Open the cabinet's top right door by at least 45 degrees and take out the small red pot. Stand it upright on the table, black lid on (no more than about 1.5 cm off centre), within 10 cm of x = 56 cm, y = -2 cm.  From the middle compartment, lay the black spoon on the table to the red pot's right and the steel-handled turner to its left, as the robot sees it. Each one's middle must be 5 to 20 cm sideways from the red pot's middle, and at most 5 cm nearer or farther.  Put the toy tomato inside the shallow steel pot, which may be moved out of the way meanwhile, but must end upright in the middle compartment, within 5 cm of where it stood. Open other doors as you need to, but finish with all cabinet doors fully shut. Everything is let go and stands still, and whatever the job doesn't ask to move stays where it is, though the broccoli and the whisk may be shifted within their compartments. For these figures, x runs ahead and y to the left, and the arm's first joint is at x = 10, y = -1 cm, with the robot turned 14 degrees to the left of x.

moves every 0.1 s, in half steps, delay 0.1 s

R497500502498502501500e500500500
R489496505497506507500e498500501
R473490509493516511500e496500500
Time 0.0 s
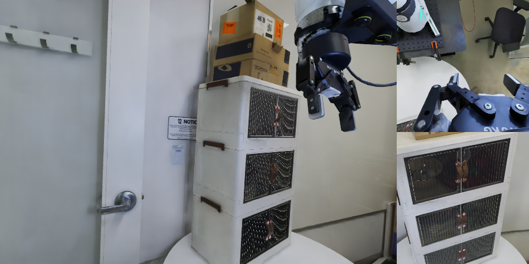C502 R555499329497594466411483459087e653414280

R455482518489526521500e494498501
R440476532486538527500e491498501
R429466548482550532500e489498502
R423458566478560537500e488498503
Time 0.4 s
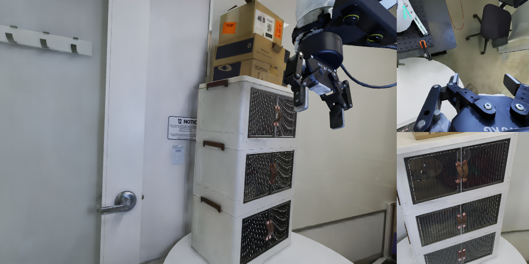C502 R549496331483592463409472471087e652414280

R422448587476568541500e486496504
R427438610473576544500e486496504
R437428635470584547500e486496504
R454422659468590548500e486498504
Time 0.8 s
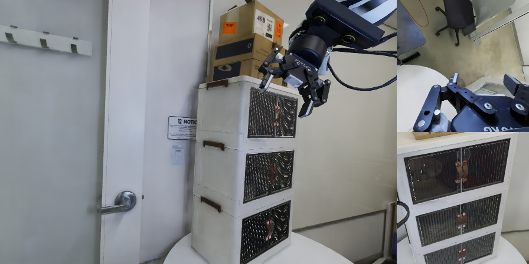C502 R537487344451580464414450506087e650413281

R478420682466596549500e487498506
R505420701465600550500e487498506
R538424711460604550500e487498506
R571432719458606549500e487498506
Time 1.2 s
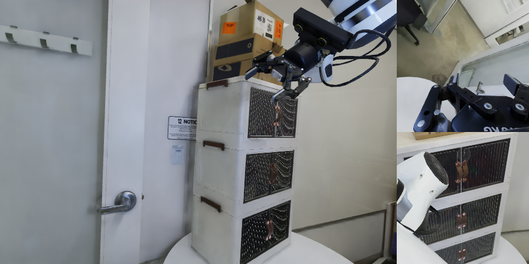C502 R533475373420558486444435551087e647413282

R603444718458606549500e487498506
R633458709455606549500e487498506
R658474694455604549500e490498506
R676490673455600549500e490498506
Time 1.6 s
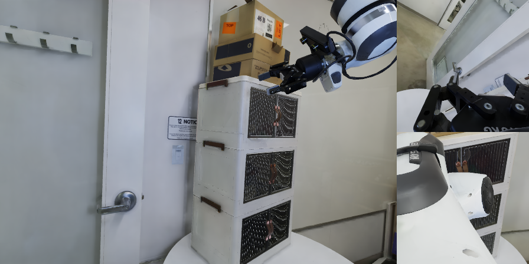C502 R549466406410535525499441580087e645413283

R687504648455594549500e491498505
R690516623455588546500e491498505
R685526600457582545500e493498507
R675532576461576543500e494498506
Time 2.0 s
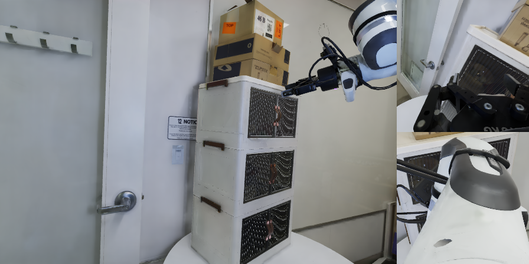C502 R577466430425524561552464578087e644412284

R658534556466568540500e494498506
R638536538470558535500e496498505
R613532524474548530500e495500503
R587526515478536525500e497500502
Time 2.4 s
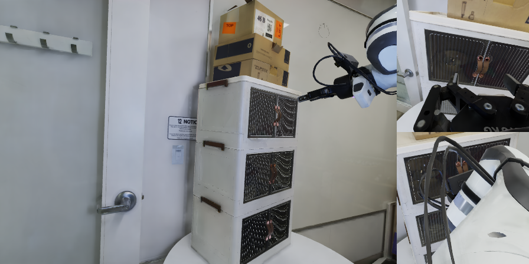C502 R601471439445524580580488559087e643412285

R558518507485526518500e498500501
R533510503491516512500e500500500
R517506501494508509500
R512504500497506507500
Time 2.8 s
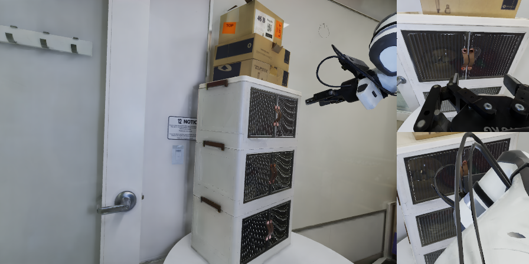C502 R609474440453525585587497549087e643412285

R510502501496504505500
R509502499498504504500
R509502499
R506502499
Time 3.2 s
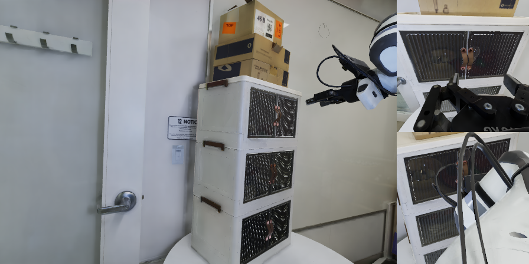C502 R610474440454526585588499548087e643412285

hold
hold
hold
hold
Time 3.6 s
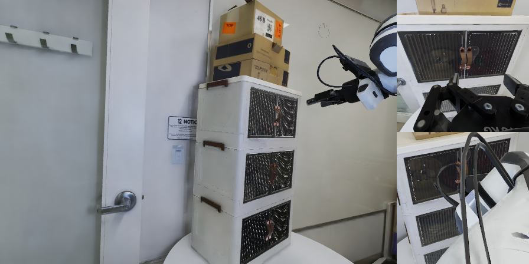C502 R611475440454526585588500547087e643412285

hold
R485512521496494498489
R469524545492486495489
R458532561489482493491
R446538580488478491490
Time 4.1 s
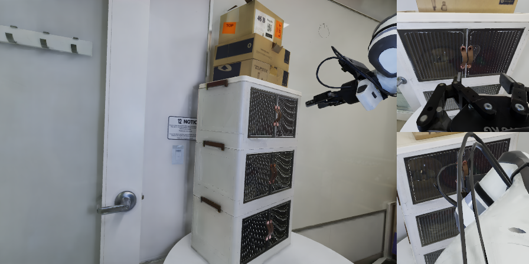C502 R609476441453528584587500549075e642412288

R441542592487476489490
R441542592487476489490
R441540595488478491494
R440538598489480493494
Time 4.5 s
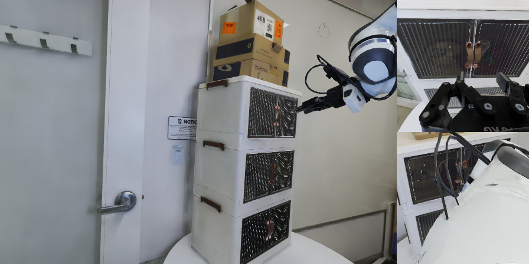C502 R602482451446536576581500558065e640411301

R450528582492484495495
R449518581495490496500
R445510578498494497500
R448502565
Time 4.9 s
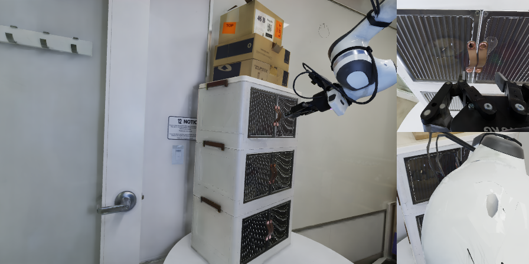C502 R596486461442540571578501563060e636412313

R454502551
R460504531
R464502515
R463500501
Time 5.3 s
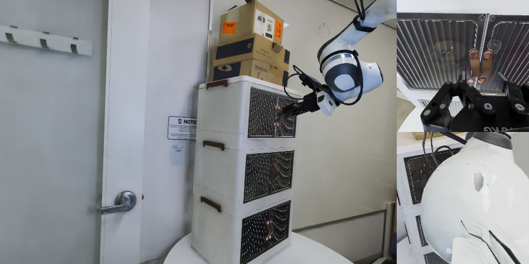C502 R590486466441540571577501564060e634413319

R461500493
R467498497
R472498496
R476498491
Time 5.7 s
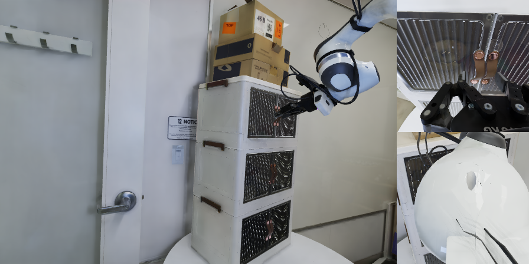C502 R588486466443541571578500563060e633413319

R482498485
R488498477
R495498468
R500498462
R505498455
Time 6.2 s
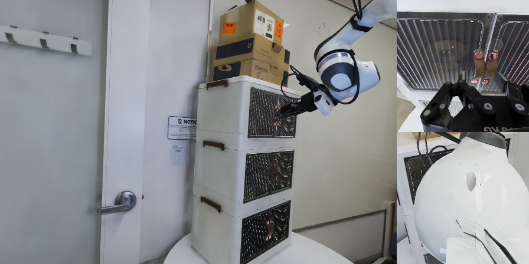C502 R589486465443541571578500562060e633413318

R510498454501494502500
R511498453503494501500
R512498455503492501500
R513496457503492501500
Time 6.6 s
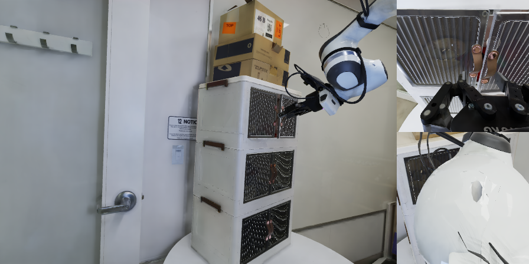C502 R592487462444542571579501561060e635412315

R520494460504492500500
R525494464504492500500
R524494467504492500500
R519494470503490498500
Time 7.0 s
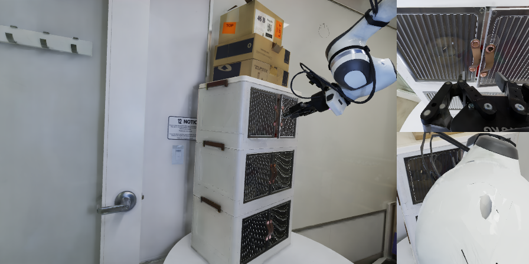C502 R595487458444541572579502561060e636412311

R516496472503490498500
R512496474503490498500
R510496475503492498500
R510496475503492498500
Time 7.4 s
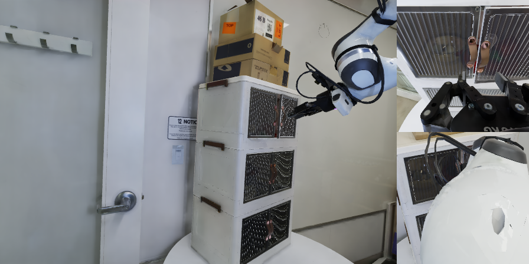C502 R599487456443541571579502561060e637411309

R509496476503492498500
R505496481503492498500
R501494483503492498500
R498496485503490498500
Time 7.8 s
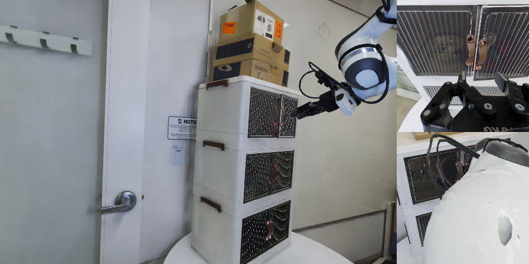C502 R600487455444541572579502561060e638411307

R496496486503490498500
R497496488503492498500
R495496489503492498500
R496496490502494499500
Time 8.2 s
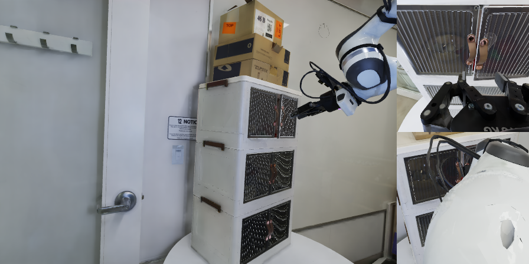C502 R600487454443541571578501562060e638411307

R498496492
R500498496
hold
hold
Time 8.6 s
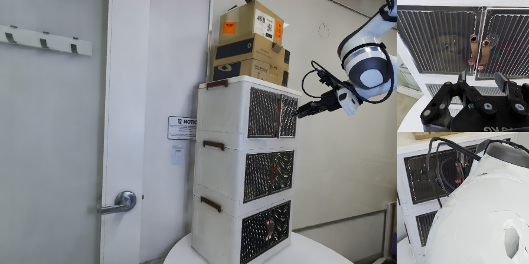C502 R600486453441541570577500564060e639411306

hold
hold
R492500526505498504489
R488498545508498505489
R487500559509500506491
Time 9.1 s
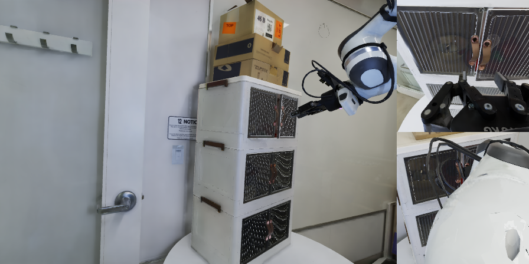C502 R599486453440540569576500565053e639411306

R487500571509502506492
R486502572509502506492
R488504568506502506494
R488504561505502504500
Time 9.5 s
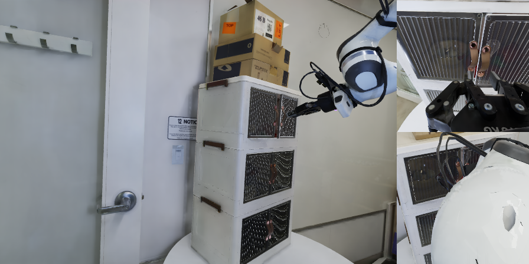C502 R598485458438535570575500566040e638411310

R491504555505502504500
R493502546504504502500
R493502542
R490502541
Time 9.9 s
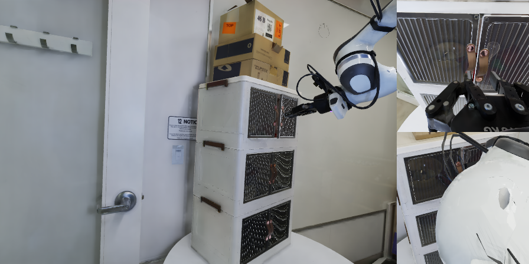C502 R596485462437534570574501567041e637412314

R486502542
R486504539
R486504534
R487506529
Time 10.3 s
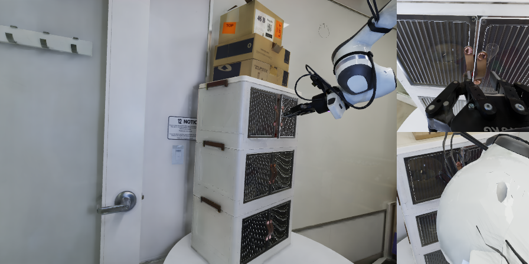C502 R596485464437533570575500567041e636412316

R488504526501504502460
R487504524501504502460
R489504523501502502460
R489506521502502499471
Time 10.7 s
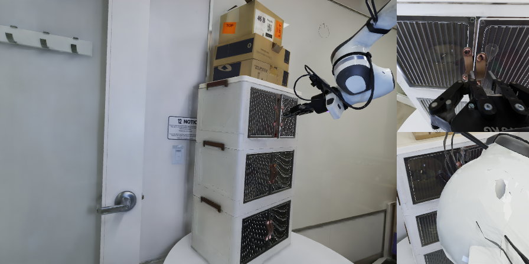C502 R596485465437532571575501566024e636413317

R491506512500502500480
R496506509500502500480
R499506505497502499480
R502506503
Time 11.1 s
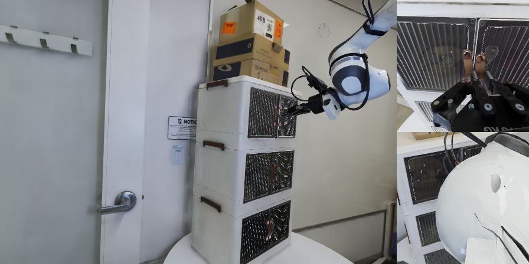C502 R594485467437532571575500566019e635413319

R504506502
R504506500
R506506499
R506506499
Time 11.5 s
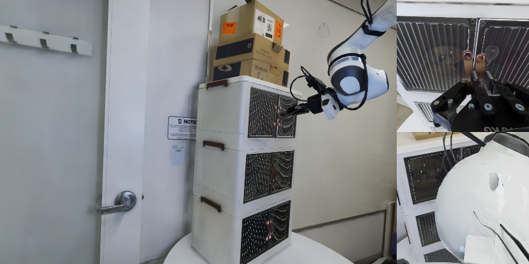C502 R594485468437532571575500566019e635413319

R506506499
R506506499
R506506499
R506506499
R506506499
R506506499
R506506499
R506506499
R506506499
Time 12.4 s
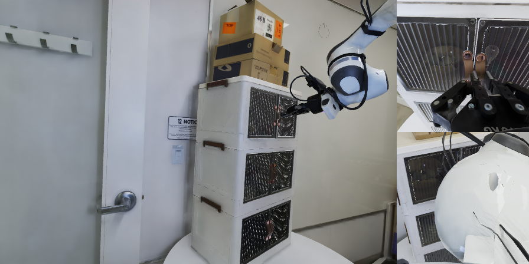C502 R594485468438532571575500566019e635413319

R506506499
R506506499
R506506499
R512506493
R518506487496500498490
R526506482494500494490
R534506475493500493490
R541506471493500493490
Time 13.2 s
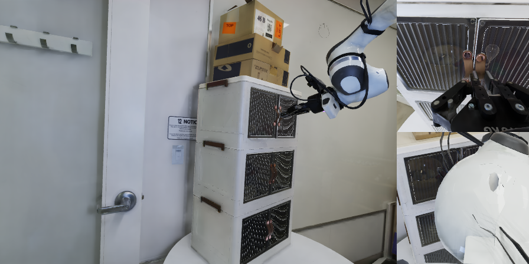C502 R594485467437534570575501566019e635413319

R549506465493500493490
R553506463493500493490
R555506464493502493490
R555506467496502493490
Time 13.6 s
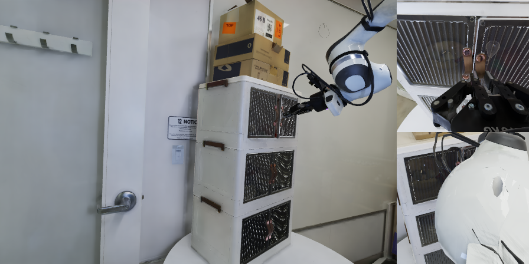C502 R596485465438539568574501567019e636413317

R549506472497502495490
R547506474
R548506475497502495490
R550506474497502495490
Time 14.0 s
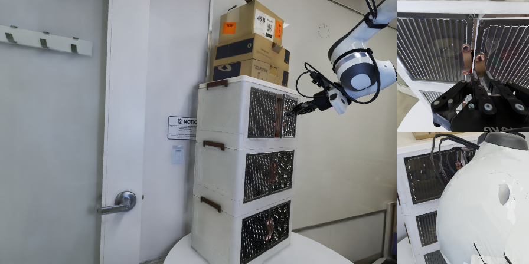C502 R598485463438541567574501567019e637412315

R551506476497502495490
R546506479
R541506482
R538504486
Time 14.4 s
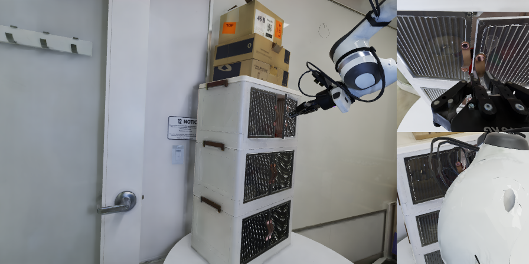C502 R600485462439543566574502567019e637412314

R537504487
R535504488
R535504488
R535504488
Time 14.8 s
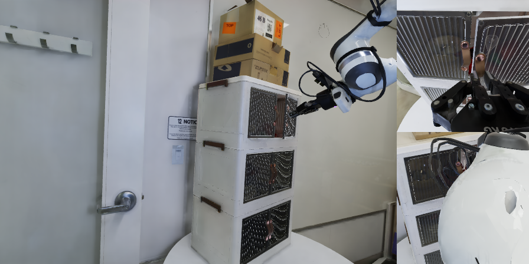C502 R601485461439543566574502567019e637412313

R535504488
R533504489
R533504489
R533504489
R533504489
R533504489
R533504489
R533504489502502496525
R533504489502502496525
R533504489502502496525
R522500486503498498517
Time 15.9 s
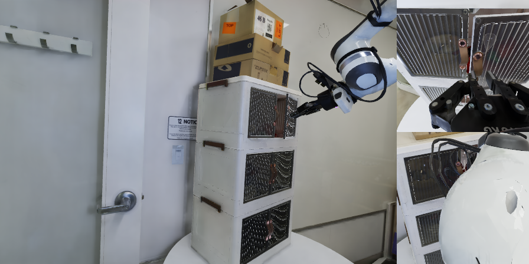C502 R603486462441544567575502566031e637412313

R504492488504494500507
R490486487506492499500
R487486489506492499500
R487486489505494501500
